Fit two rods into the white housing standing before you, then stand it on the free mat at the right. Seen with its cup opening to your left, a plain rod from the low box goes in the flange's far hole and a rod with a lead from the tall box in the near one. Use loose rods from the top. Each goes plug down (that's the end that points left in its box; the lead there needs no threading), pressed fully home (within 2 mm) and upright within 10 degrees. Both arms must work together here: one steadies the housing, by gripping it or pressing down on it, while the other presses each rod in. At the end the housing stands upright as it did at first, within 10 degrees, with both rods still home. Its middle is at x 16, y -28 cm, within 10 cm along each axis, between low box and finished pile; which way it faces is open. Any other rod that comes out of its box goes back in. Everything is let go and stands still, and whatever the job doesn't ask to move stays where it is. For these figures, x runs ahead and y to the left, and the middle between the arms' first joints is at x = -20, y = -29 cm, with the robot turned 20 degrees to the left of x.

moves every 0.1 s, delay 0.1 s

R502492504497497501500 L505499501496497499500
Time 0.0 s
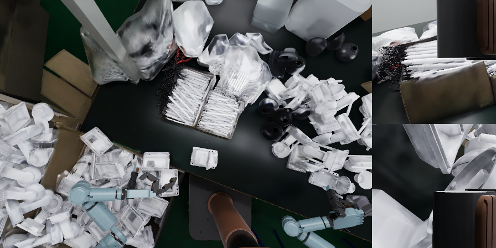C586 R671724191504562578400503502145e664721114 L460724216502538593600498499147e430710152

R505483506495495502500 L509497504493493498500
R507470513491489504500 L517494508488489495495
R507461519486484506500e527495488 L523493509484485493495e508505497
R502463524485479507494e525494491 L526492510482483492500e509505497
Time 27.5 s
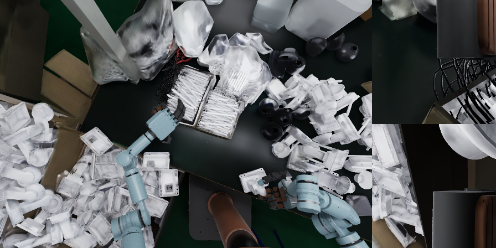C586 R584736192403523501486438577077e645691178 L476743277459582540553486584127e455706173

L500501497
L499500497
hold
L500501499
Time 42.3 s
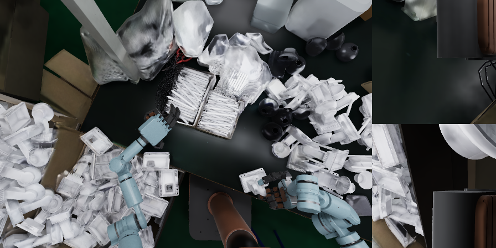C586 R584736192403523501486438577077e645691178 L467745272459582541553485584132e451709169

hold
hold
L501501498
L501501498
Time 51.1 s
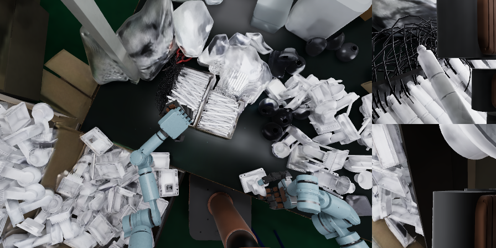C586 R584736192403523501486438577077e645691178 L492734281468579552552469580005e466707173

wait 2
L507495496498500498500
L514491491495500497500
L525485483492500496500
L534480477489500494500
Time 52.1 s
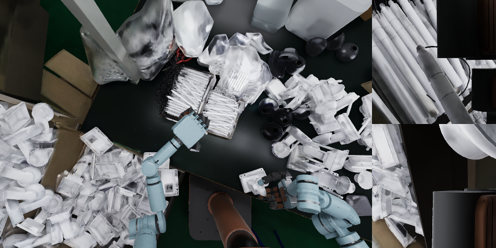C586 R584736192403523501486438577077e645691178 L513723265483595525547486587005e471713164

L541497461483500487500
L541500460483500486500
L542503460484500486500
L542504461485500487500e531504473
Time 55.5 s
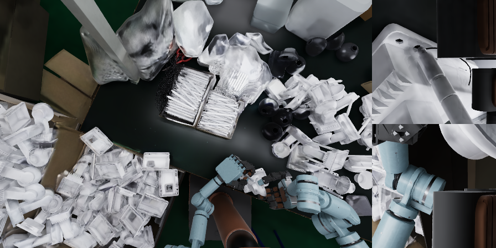C586 R584736192403523501486438577077e645691178 L577751203564559451553513584006e502713131

L502504499
L502504500
L502504500
L501504500e494503503
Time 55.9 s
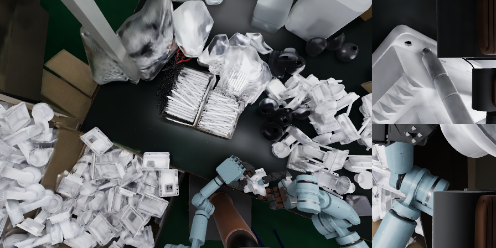C586 R584736192403523501486438577077e645691178 L578753202563559450553514583006e503713131

L501504500e493503504
L501505499
L500507500
L500508500
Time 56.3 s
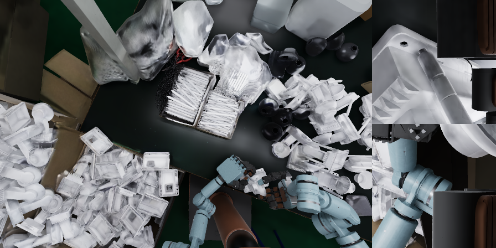C586 R584736192403523501486438577077e645691178 L579754202564558450553513584006e501713133

L499508500
L499507500
L499505500
L500502501
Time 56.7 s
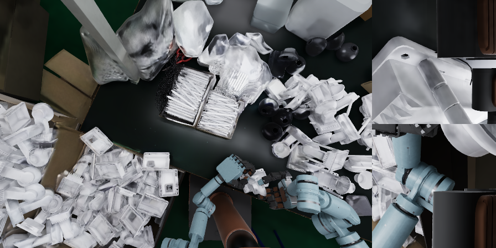C586 R584736192403523501486438577077e645691178 L579756203565558450553512584006e501713136

L500497500
L500491500
L500494499
hold
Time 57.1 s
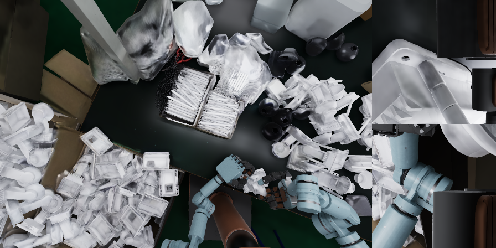C586 R584736192403523501486438577077e645691178 L578756203564559451553513584005e501714135

hold
hold
hold
L500501499500500500510
L500502499500500500510
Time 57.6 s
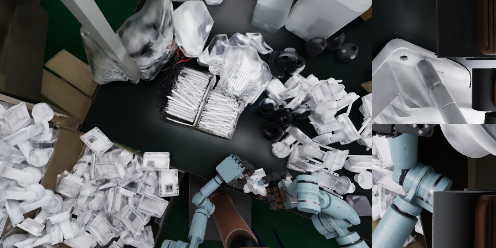C586 R584736192403523501486438577077e645691178 L578755203564559451553513584007e501714134

L497501499500500500515
L496500499500500500512
Re506495505 L492499503500500500508
Re507494506 L488497507
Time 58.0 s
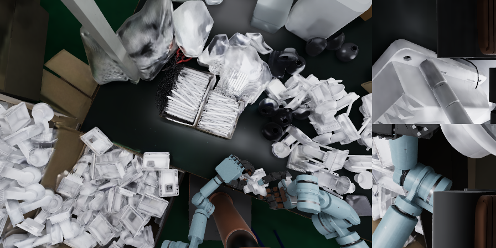C586 R584736192403523501486438577077e645691178 L577755203564559451553513584022e501714134

L485488512500499504505
L483480516499499507500
L489467516500498513509
L495456517501496520508
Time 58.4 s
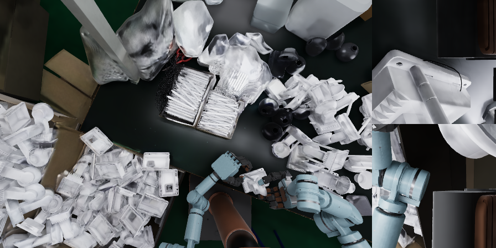C586 R584736192403523501486438578077e646690179 L571748209560562449551519584029e496716130

L492457513503494521514e466511494
L491473508505495514511e475508499
L492475506507496513505
Re504496504 L491479507504495512500
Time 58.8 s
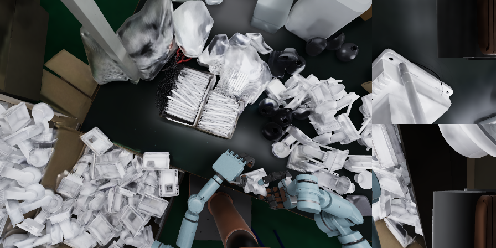C586 R584736192403523501486439578077e646690179 L568735213548574454540528587043e488719126

R499495500500503500500e505496504 L476480512508489514510e531486478
R500491502500506500500 L466477511512484516510e531483469
R497492502500512501500 L464478512515482513514
R497495504500518500500 L465482513516483510510
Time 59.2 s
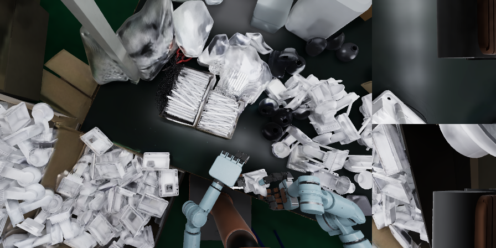C586 R584734193403524509492438578077e648690180 L558724218536590475516520597054e497715117

R496498503500521501500 L470484516518484507516
R496499503500523501500 L475482520520485504512
R496499503499524501500 L478476521521486500516
R496499504499524501500 L478471522522486497512
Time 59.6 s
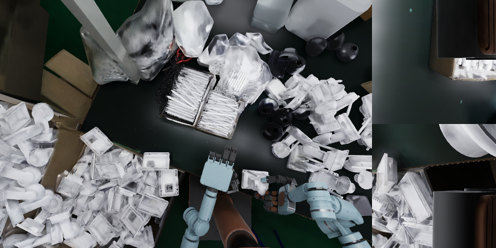C586 R583733195412524542519438576077e650695177 L545715226531595510490493599074e489717113

R496500504500524501500 L478471519520488496513
R496500503500524501500 L479472515518490495509
R497499502500524501500 L484479511512493496508
R497499503500524501500 L489487507507495497505
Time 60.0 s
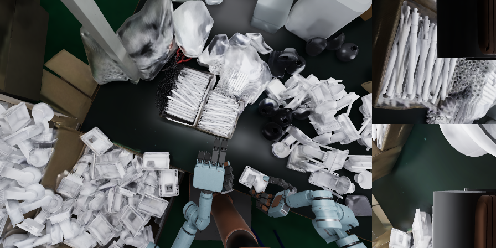C586 R582733198432524569543438565077e651700172 L536704233534586539472469591088e479721120

R496500503500524501500 L494494503504497499500
R496500503500524501500 Le496501504
R496500502500524501500
R497500502500524500500
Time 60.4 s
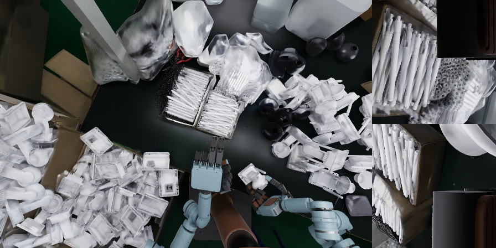C586 R582733201464524590566438543077e648705166 L534701235533582547468464587092e478721123

R497501502500523500500
R496501502500523501500
R497501501500521501500
R497501500500518501500
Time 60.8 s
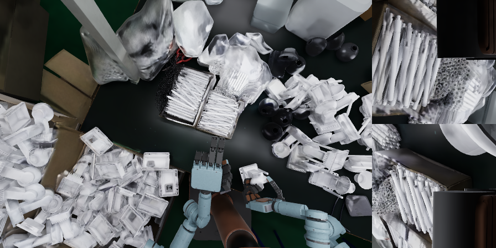C586 R582734203501524597577438515077e643707161 L534701235533582546468464587092e478721123

R497503500500512500500
R496504499500506500500
R498506499500503500500
R498508499e508501504
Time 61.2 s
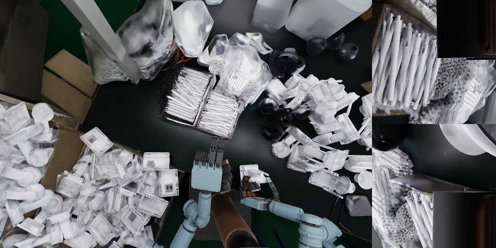C586 R582734203521524595579438498077e640708158 L534701235533582546468464587092e478721123

R498505499e508499505
R499502500
R499501499
R499500498
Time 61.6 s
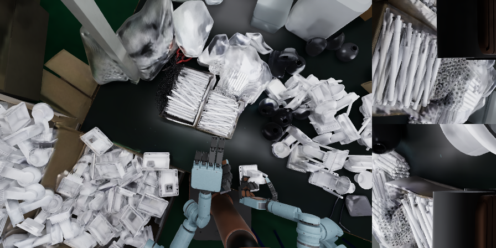C586 R581736203521524595579438498076e642709158 L534701235533582546468464587092e478721123

R498500498
R498501499
hold
hold
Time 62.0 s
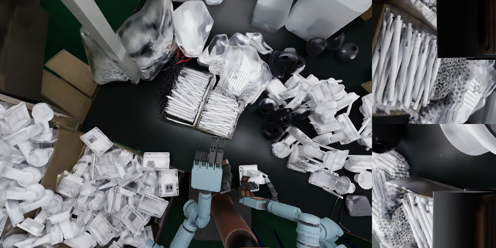C586 R581737203521524595579438498076e642709158 L534701235533582546468464587092e478721123

hold
R500499500500500500514 L499504501498501502500
R501499500500500500514 L499509502497501505500
R502498496499500504528 L498516503496501510507
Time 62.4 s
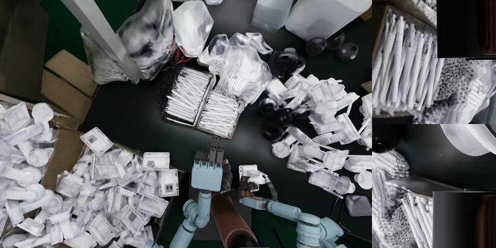C586 R581737203521524595579438498081e642709158 L534702235532583545469464588092e477721123

R502496493498500507524 L498522504494501514507
R502495489497501510518 L497525505492501516509
R502495486496501513509e518512488 L496527506492501517507
R505500480495501518505e527518474 L496528506492502517509
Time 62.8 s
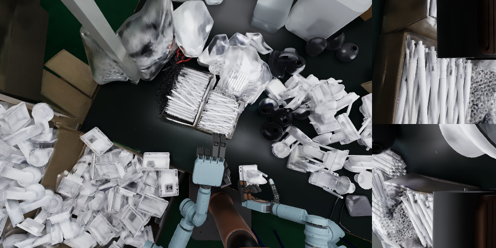C586 R582735200519528594584445499112e645711156 L533711237515592537478466591100e477721123

R509504476495501521500 L496529506491502518507
R508516474495503522500 L496528506492501518509
R505525474495504522500 L497528506492501517507
R504531475494502522500 L497529506491502518509
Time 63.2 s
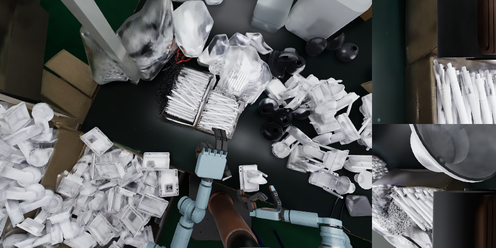C586 R583737190508538592598478500116e659720137 L531725240486596525490473596112e482720124

R504532479493501522500 L497528506491501518507
R511531486491500519500 L497528507492501517509
R516528491491498516500e519498486 L497528507492501516507
R515520496493498511500e509499496 L498528506494501512506
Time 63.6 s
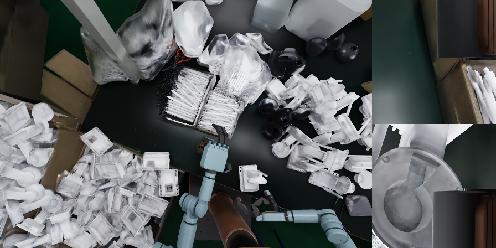C586 R584748182495545589600507501116e671721118 L529736242463592515497483599122e490719125

R510514498494498507500 L500528505495501508500
R504507500497499503500 L500523504498500505500
R502502501 L500517503
L500509501
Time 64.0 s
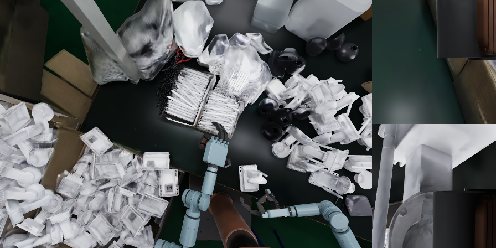C586 R589755181488551585598519503116e674721118 L529747244451587509500490599127e492717129

L500502501
hold
hold
hold
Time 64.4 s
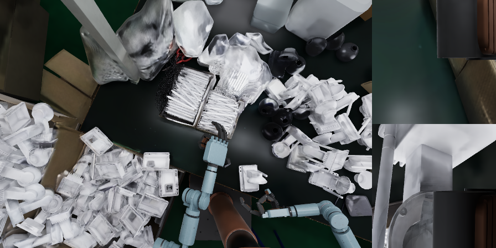C586 R589755181488551585598519503116e674721118 L529750245450586509500489599127e491718130

hold
L499501500
L499502500
L500502500
L500503500
L499503500
L499502500
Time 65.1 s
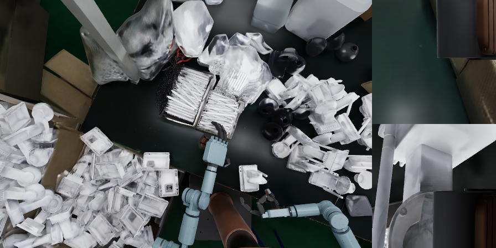C586 R589755181488551585598519503116e674721118 L529751245450586509500489599127e491718130

L500502500
L500502500
L500502499
L500502500
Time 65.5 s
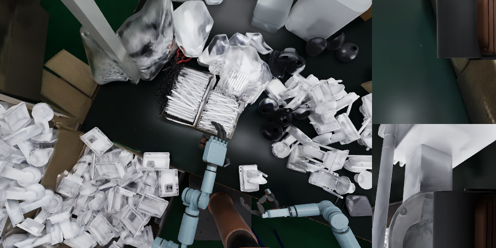C586 R589755181488551585598519503116e674721118 L529751245450586510500489599127e490718130

L500503500
L500503500
L499502500
L499502501
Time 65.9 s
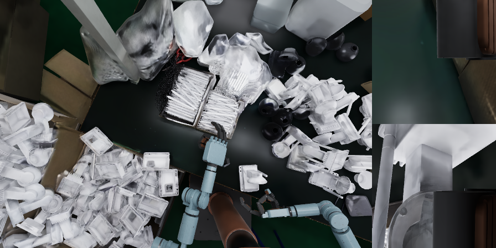C586 R589755181488551585598519503116e674721118 L529752245450586509500489599127e490718131

L500503501
L500503500
L500500500
L500500500
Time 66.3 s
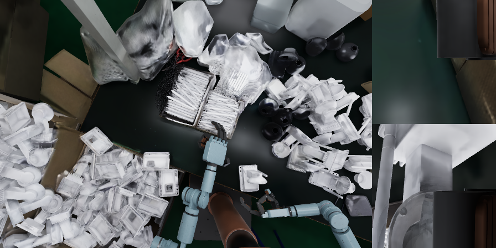C586 R589755181488551585598519503116e674721118 L529752245451587510500489599127e489719131

hold
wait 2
L500501497
L500501494
L500501496
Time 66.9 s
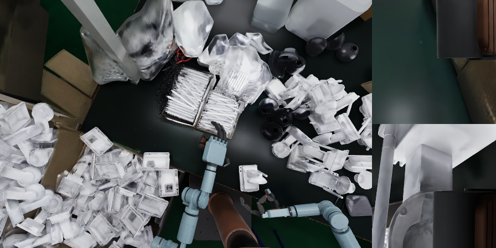C586 R589755181488551585598519503116e674721118 L529753245451586510500489599127e489719131

hold
hold
hold
L499501500
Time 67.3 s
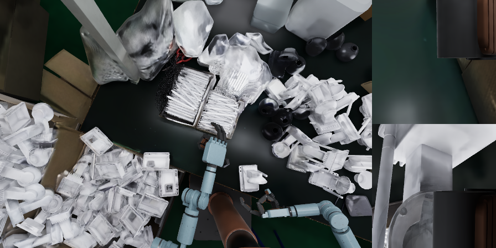C586 R589755181488551585598519503116e674721118 L529753244451586509500489599127e489719130

L499502501
L499502501
L499502500
L499502501
L499502501
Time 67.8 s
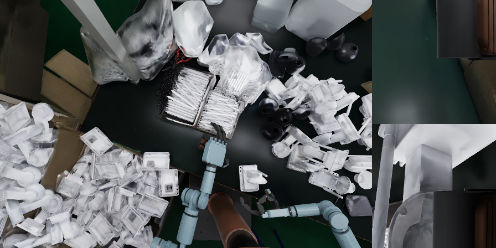C586 R589755181488551585598519503116e674721118 L529754244450586509500489599127e488719130

hold
L499501501
L499501501
L500500500
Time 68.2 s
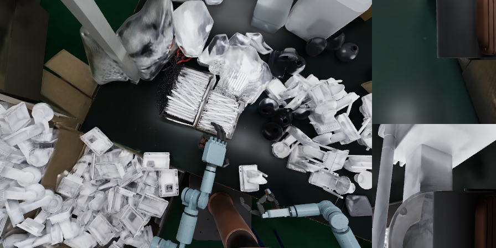C586 R589755181488551585598519503116e674721118 L529754244451586510500489599127e488719131

hold
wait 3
L500499500
L501497500
L501497500
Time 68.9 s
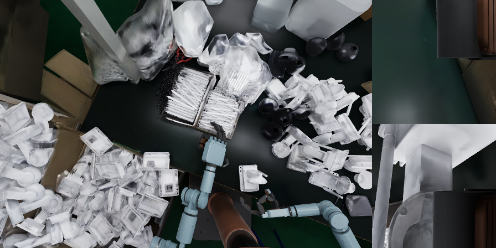C586 R589755181488551585598519503116e674721118 L528754244450586510500489599127e488719131

L500499500
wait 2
L499500500
L498500501
L498500501
L498500501
L498500501
L498500502
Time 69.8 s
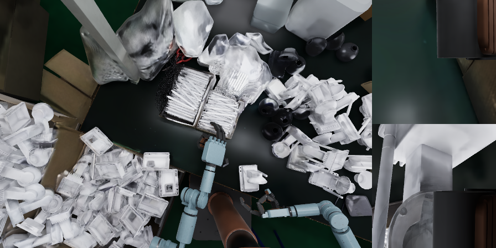C586 R589755181488551585598519503116e674721118 L528754244450586510500489599127e488719131

L498500502
hold
L499500501
L499500501
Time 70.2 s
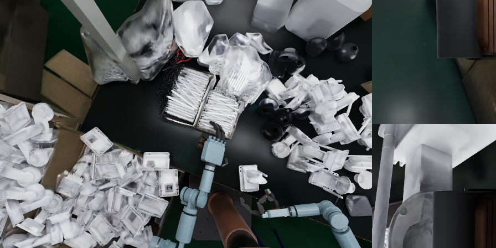C586 R589755181488551585598519503116e674721118 L527754245450586510500489599127e487719131

L498499501
L498500501
L498500502
L498499502
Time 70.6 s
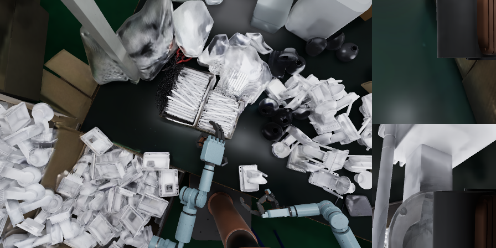C586 R589755181488551585598519503116e674721118 L527754245450586510500489599127e487719132

L498500502
L498500502
L498500501
L498500501
